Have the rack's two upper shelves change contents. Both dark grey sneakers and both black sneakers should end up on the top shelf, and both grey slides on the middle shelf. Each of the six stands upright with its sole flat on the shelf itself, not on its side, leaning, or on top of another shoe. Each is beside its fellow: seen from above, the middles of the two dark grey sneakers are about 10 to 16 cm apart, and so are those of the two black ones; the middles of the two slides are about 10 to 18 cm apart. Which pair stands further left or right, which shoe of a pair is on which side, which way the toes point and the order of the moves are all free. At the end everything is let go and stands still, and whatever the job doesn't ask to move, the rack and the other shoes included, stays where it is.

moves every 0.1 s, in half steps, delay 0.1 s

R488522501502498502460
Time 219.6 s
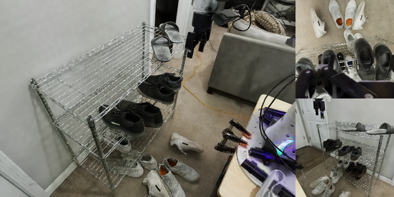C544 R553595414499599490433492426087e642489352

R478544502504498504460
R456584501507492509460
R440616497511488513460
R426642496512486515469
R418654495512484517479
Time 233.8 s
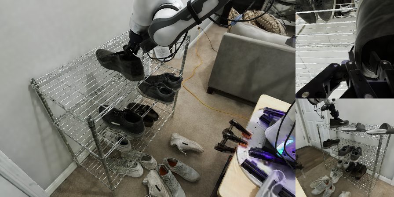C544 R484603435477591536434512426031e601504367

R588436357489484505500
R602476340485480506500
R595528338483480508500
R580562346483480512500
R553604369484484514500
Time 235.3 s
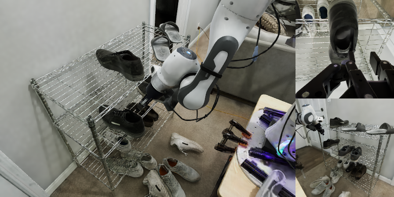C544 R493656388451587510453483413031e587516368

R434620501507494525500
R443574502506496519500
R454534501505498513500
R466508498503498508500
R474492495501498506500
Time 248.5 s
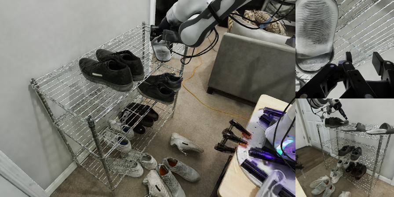C544 R515603471460576552409470473039e607500369

R537520579503542508500
R513514550503526506500
R499506530501518506500
R494498515501512506500
R497494508499510506500
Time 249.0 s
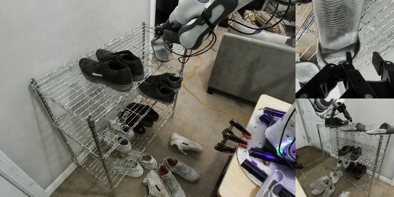C544 R519606480466574558406469486039e600504368

R499492506499508506500
R502492504499508506500
R502494502500506504500
hold
hold
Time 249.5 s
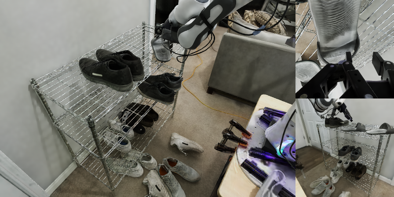C544 R519605480467573559407466489039e599504367

hold
hold
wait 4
R490518513
R481536528
R471556545
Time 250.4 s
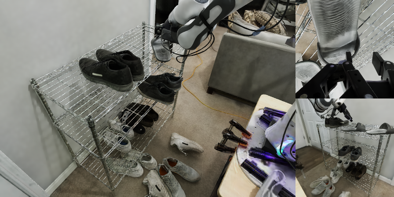C544 R519606481467574559406466490039e598506369

R463570560
R462572566
R460568566
R464554554
R469540545
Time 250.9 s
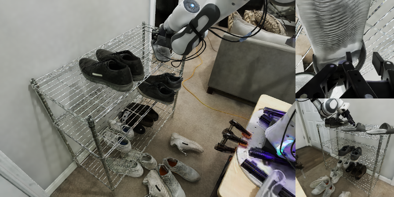C544 R515619489468574559406467490039e592514376

R474522531
R479510522
R484500514
R489502509
R493502507
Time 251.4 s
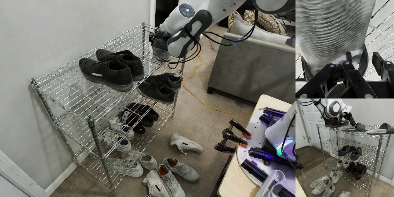C544 R512622492467573560406467490039e589518380

R493502507
R493502507500496502460
R495502508500496500460
R497502506500496500464
R498500504500498500474
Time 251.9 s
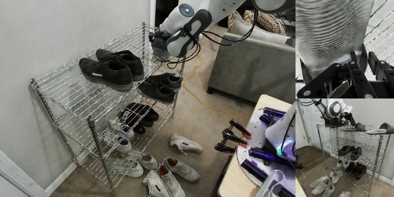C544 R511622493466573559407466489016e589518381

R502500500500498498484
R508504501500500498493
R500488500500500498493
R494472499500500498493
R484450500
R476428499
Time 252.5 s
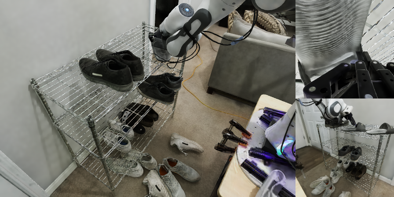C544 R510621494465573559407465488006e589518382

R480434496
R487448490
R495466487
R502478486
R501482488
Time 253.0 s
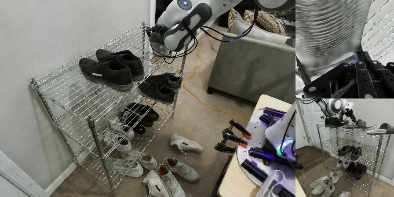C544 R507615495465572559407465488006e590517381

R501482488
R501482488
R501484490
R503490492
R505498494
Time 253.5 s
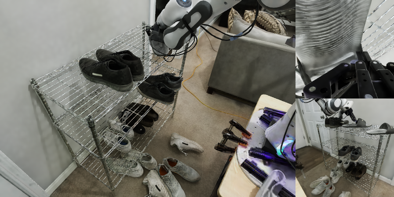C544 R507612494466573559407466488006e590516379

R506504497
R506506497
R502504498
hold
hold
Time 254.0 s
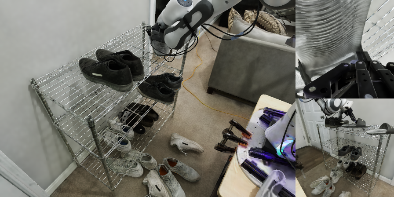C544 R508613493467574559406467488006e591515379

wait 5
R520492484498500502493
R542482464494498501493
R569470425486496498493
R591460389478492498493
R597456350470486495493
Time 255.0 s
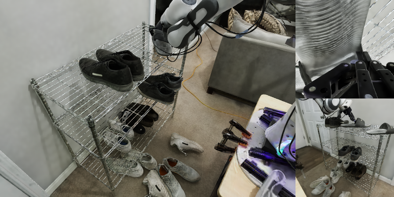C544 R514610488466575556407465491006e598509376

R600456322464484494493
R594460305460482494493
R589462297458480493493
R577478295458480493493
R565492296460480494493
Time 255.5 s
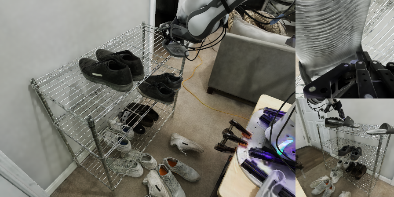C544 R529605458465587535406466492006e620494367

R544524304468482494493
R525552314476484495493
R502588337486488496493
R482612359492492497493
R460632389502496500493
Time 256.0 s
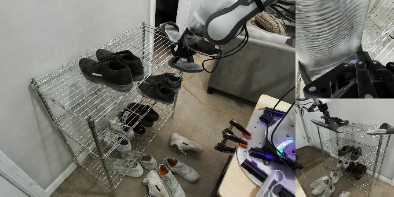C544 R533614424465592517406467488006e630491361

R446646409508498499493
R431660432514500500493
R422670445516500500493
R411674452518500500493
R400678457520498500493
